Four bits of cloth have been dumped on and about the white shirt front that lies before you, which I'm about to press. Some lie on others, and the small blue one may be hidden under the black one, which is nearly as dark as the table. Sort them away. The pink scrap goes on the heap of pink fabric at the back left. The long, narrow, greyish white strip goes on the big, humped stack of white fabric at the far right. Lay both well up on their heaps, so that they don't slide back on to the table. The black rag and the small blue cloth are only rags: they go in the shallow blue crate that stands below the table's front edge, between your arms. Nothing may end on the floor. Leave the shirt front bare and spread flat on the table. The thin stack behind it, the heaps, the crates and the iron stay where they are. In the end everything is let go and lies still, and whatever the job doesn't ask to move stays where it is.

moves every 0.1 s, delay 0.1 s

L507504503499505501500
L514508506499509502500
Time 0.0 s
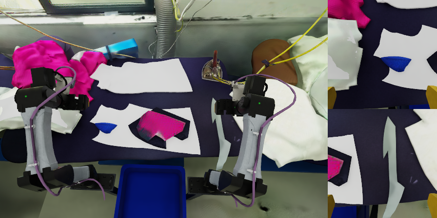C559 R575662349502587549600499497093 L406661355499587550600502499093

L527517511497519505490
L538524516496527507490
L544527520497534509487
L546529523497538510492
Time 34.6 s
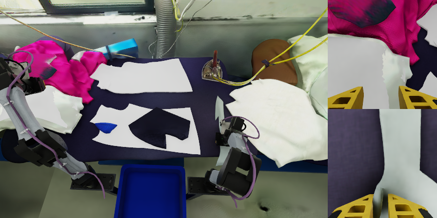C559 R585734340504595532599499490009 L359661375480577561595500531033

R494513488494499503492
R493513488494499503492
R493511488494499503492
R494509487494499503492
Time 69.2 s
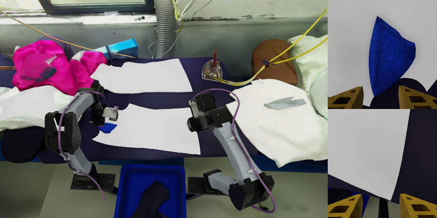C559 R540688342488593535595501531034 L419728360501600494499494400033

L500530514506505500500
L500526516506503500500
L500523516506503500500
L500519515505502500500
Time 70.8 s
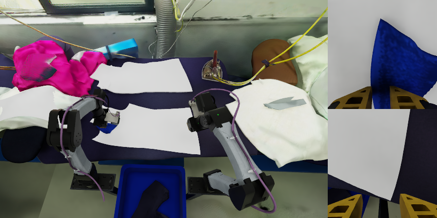C559 R540688342488593535595501531034 L419736364501600500496500400008

L500512502499501500492
L500512502499501500492
L500512502499501500492
L500510502
L500508502
L501501502
L501494502
L500483502
L500473502
L500460503
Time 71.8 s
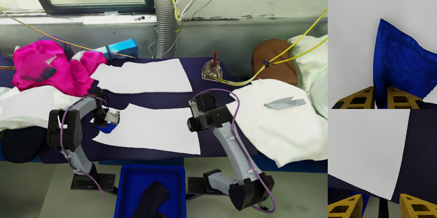C559 R540688342488593534595501531034 L419734363501600498495498400008

L500450504
L500447503
L500448500
L500462498
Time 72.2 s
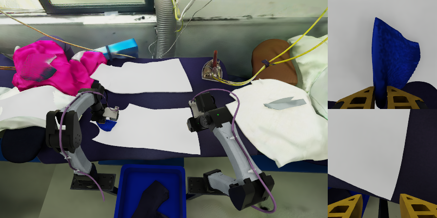C559 R540688342488593534595501531034 L419723365501600498495498400008

L500475497
L500483498
L500484500
L500484502503501500492
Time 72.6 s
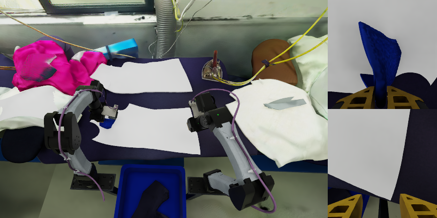C559 R540688342488593534595501531034 L419721364501600496495496400008

L500484503504501500492
L500485504504501500492
L500489504503500500492
L500495502
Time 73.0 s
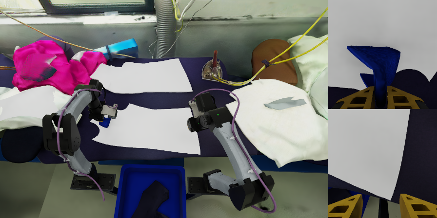C559 R540688342488593534595501531034 L419717364501600499495499400008

hold
hold
hold
hold
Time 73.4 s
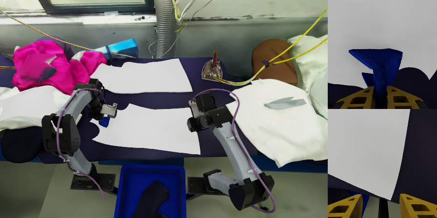C559 R540688342488593534595501531034 L419717364501600499495499400008

L506497491
L512492482
L524482463
L533478446
L540479431497498500492
L542482425496496500492
